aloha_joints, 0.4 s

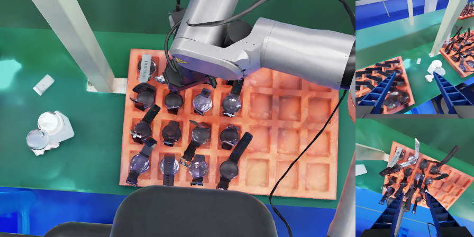R joints -101 -39 88 -89 80 -74 139, 367 -30 205, 0 1 -100, 39 -92 -1, 59. L joints 33 25 56 -125 -88 -77 -37, 240 422 234, 75 -28 -60, -37 -93 -2, 102. Camera 124 -11 1142, 18 1 -98, 7 -100 0
[0.571, 0.432, 0.981, -2.173, -1.540, -1.336, -0.638, 1.00, -1.768, -0.683, 1.527, -1.561, 1.400, -1.299, 2.418, 0.57]

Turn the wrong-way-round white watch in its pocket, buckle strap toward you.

[0.571, 0.432, 0.981, -2.173, -1.540, -1.336, -0.638, 1.00, -1.811, -0.705, 1.578, -1.581, 1.354, -1.274, 2.395, 0.59]
